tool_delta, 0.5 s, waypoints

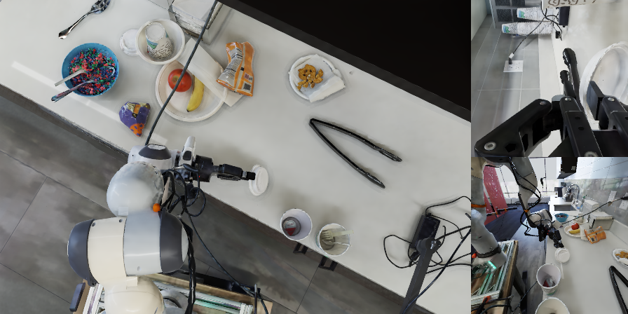R 51 1309 207, 99 6 -15, -6 100 1, 20. Camera 1392, 1 98 20, 100 -1 0

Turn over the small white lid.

R504502498498501500501
